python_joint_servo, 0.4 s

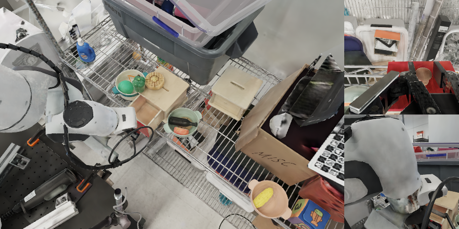R joints -29 36 22 -137 33 193 -49, 544 -99 54, 36 2 -93, -5 100 0, 32. Camera 365 -455 891, 34 30 -89, 64 -77 -1
arm.servo_j([-0.503, 0.621, 0.382, -2.384, 0.569, 3.366, -0.857])
arm.gripper.move(0.032)

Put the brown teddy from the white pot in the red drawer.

arm.servo_j([-0.470, 0.606, 0.352, -2.376, 0.590, 3.334, -0.862])
arm.gripper.move(0.042)
